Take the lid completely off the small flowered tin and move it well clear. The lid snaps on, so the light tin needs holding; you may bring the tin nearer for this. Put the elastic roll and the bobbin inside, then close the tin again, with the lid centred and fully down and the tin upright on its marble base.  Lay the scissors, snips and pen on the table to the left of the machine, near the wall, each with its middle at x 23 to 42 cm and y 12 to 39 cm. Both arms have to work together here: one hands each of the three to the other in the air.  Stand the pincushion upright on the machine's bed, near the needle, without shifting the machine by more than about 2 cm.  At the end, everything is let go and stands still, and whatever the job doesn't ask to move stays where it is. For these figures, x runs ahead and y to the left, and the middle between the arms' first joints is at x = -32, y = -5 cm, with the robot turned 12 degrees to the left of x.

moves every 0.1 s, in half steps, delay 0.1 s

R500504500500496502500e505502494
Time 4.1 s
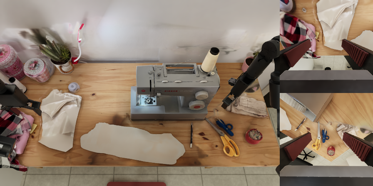C561 R609715356502600498576500566087e641678310 L382715341500600498600500500087e356687303

R498520498501486510500e518508478
R498534496502476518500e538516455
R501542492506466525500e556518437
R503540490509460529500e568514420
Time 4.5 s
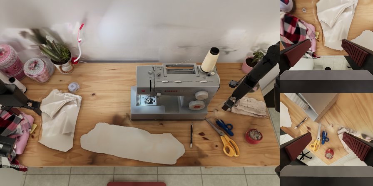C561 R608720356491600500562505578087e648680303 L382715341500600498600500500087e356687303

R505530488515460532500e573508408
R503512490521460534500e575498401
R507496491525462532500e576486397
R507480495529466529500e569476402
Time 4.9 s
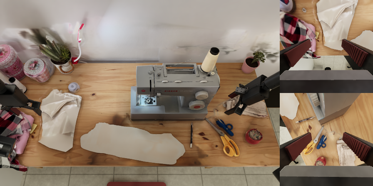C561 R608722355466594509532502595087e662680285 L382715341500600498600500500087e356687303

R506468497530472523500e558472411
R506462497526480519500e547470426
R504466498521486514500e535472445
R502480498511492507500e519482470
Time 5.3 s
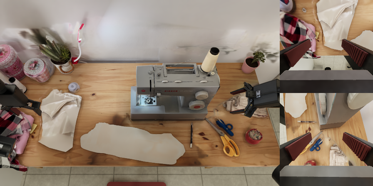C561 R609715355451585520515485598087e671675271 L382715341500600498600500500087e356687303

R500494498e507492489
hold
hold
hold
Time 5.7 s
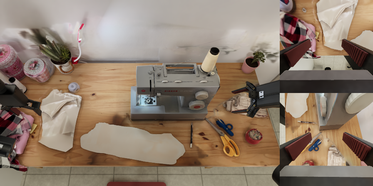C561 R610714355450584521514484598087e673674265 L382715341500600498600500500087e356687303

hold
R503510492497502506500e497506484
R521536470492508517500e493520441
R550564442489520531500e485532384
R586584420488536539500e471532337
R622592401490548539500e457518313
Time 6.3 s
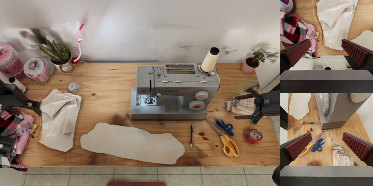C561 R619724345438575524527492596087e670677247 L382715341500600498600500500087e356687303

R654592382495558532500e444498306
R664578373498562520500e436482323
R648558379499554510500e440474362
R598534415500536504500e460480416
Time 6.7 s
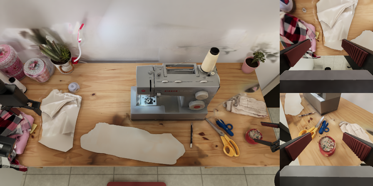C561 R649740322441564548562499578087e661677217 L382715341500600498600500500087e356687303

R542514462498516502500e483490466
R509504491
hold
hold
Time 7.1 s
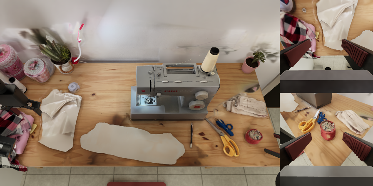C561 R655741317444565551567500574087e656677210 L382715341500600498600500500087e356687303

hold
R480528524e493518513
R438578567e480550538
R423584577e476554544
R454542542e488530525
R487510511
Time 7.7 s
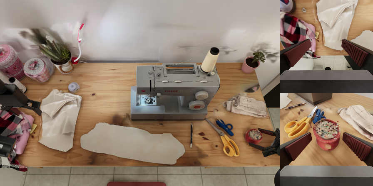C561 R643754329443564551567500575087e654682214 L382715341500600498600500500087e356687303

hold
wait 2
R500500500500500500495
R500500500500500500495
R500500500500500500495
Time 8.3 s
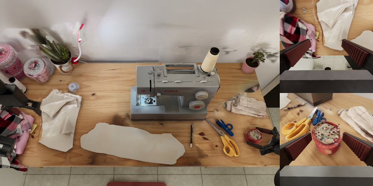C561 R643754329443564551567500574083e653683215 L382715341500600498600500500087e356687303

R500500500500500500490
R500500500500500500490
R500500500500500500490
R500500500500500500490
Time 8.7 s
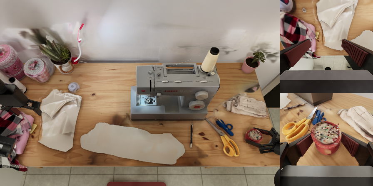C561 R643754329443564551567500574070e653683215 L382715341500600498600500500087e356687303

R500500500500500500490
R500500500500500500490
R500500500500500500490
R500500500500500500495
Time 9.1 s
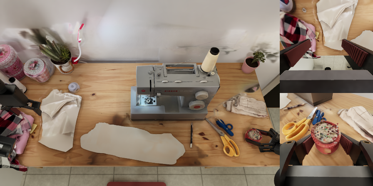C561 R643754329443564551567500574061e654683215 L382715341500600498600500500087e356687303

R500500500500500500495
R494484499498496496495
R490470501495494493505
R478462500487486485500
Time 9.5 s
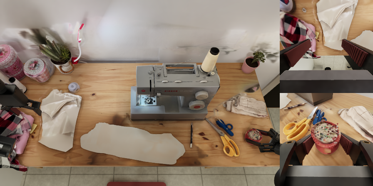C561 R642751329444566549566500575061e656681216 L382715341500600498600500500087e356687303

R470460497482480476500
R464464497480476472500
R464470497480476472500
R464474499480476472500e570448567
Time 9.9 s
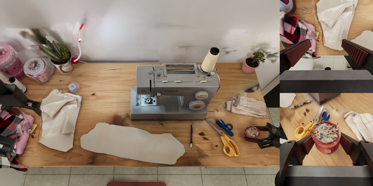C561 R635744328451581531556502583061e667672222 L382715341500600498600500500087e356687303

R462476498480474472500e568448587
R462476496480472472500
R464476499480474474500
R464474503480474474500
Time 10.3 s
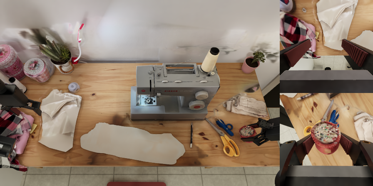C561 R628740326464593510543507590061e679662241 L382715341500600498600500500087e356687303

R462474502478474472500
R464474501480476474500
R466474501482476476500
R476482502488482483500
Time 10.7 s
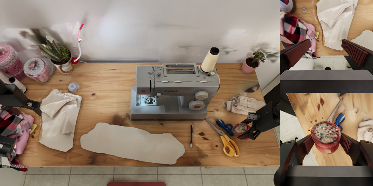C561 R621734327482598492531513594060e684651267 L382715341500600498600500500087e356687303

R484488503491486487500
R494494501497494494500
R498496502
hold
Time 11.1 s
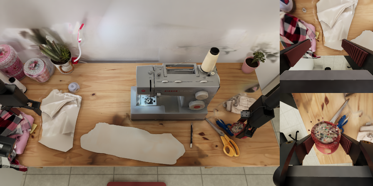C561 R619733327488598487526515595060e683644280 L382715341500600498600500500087e356687303

hold
Re500500502
R498504500498506500500e498508502
R494506499496512500500e494518503
R486508499496518500500e489526505
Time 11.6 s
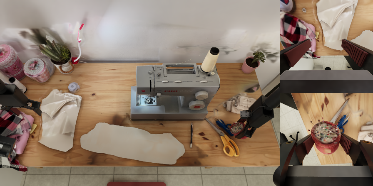C561 R619733326488598486530517594060e683646280 L382715341500600498600500500087e356687303

R478510500496522500500e485534509
R468514499494524499500e481544514
R456514498492526499500e472550522
R442514495490526499500e465554529
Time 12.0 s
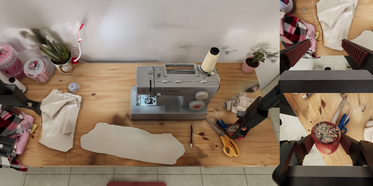C561 R613736326486598484548521585060e679654283 L382715341500600498600500500087e356687303

R428512495490526499500e456558536
R416508494490524497500e448560543
R406504493492520497500e437558552
R396496492492518495500e428552562
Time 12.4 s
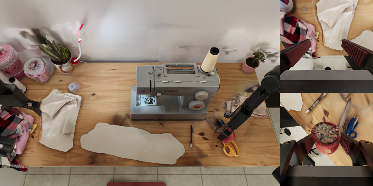C561 R598739324485597480565525572060e668665291 L382715341500600498600500500087e356687303

R392490492495516491500e417542573
R390482494499510490500e408532578
R396474494503506488500e402520579
R400468495507504485500e396506583
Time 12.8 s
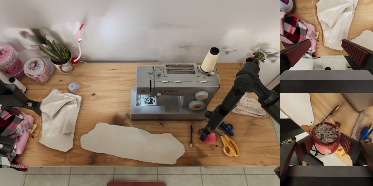C561 R577736322491597479576521562060e651672306 L382715341500600498600500500087e356687303

R410462500514502483500e394492581
R419456505520500482500e390480578
R429452509526500482500e393468572
R440450517530500485500e398456565
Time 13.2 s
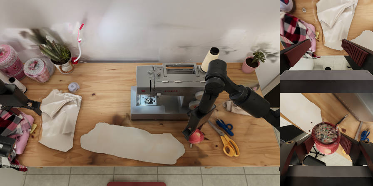C561 R561728322504600491580502559060e630669321 L382715341500600498600500500087e356687303

R450448521534500485500e400448557
R457448526536502485500e405444547
R465448529535500487500e414442538
R471448529533500491500e427444529
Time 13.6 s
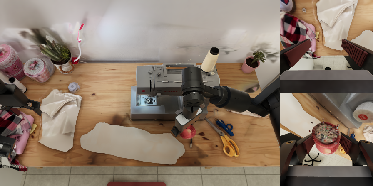C561 R553718327515598515581479555060e611659331 L382715341500600498600500500087e356687303

R477452528531500495500e440450523
R484462523524500496500e454458516
R488470517520500498500e465468511
R491482511512500499500e477480506
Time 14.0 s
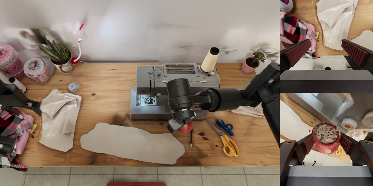C561 R550710332518593532581467548060e602651335 L382715341500600498600500500087e356687303

R495492506e490492503
hold
hold
hold
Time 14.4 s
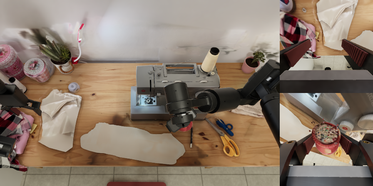C561 R549709332518592534581466548060e600650335 L382715341500600498600500500087e356687303

hold
R498506504502504500500e498502500
R488520517510512505500e496502498
R479536532519522510500e496504498
R473550550527530517500e496506496
R470558564534532521500e496508496
